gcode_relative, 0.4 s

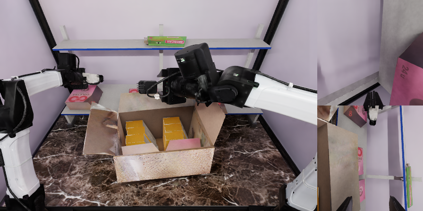R 287 -4 352, 73 55 -41, 48 0 88, 45. L 591 390 186, 82 2 -57, -57 -2 -82, 0. Camera -173 0 653, 76 1 -65, 0 -100 -1

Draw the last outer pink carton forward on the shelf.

T1 G91 G1 X48.4 Y-23.9 Z10.3 A-1.4 B2.7 C-1.4 S45.6
T2 G91 G1 X28.6 Y-0.3 Z-28.1 A-0.1 B2.7 C-0.1 S0.0
